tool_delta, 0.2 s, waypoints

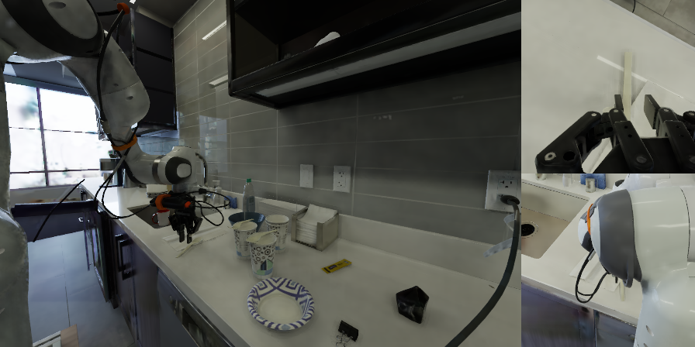R -285 318 683, -1 100 -1, -96 -1 28, 31. Camera 364, 0 10 100, 100 0 0

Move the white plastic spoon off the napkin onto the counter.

R498499498501499498499
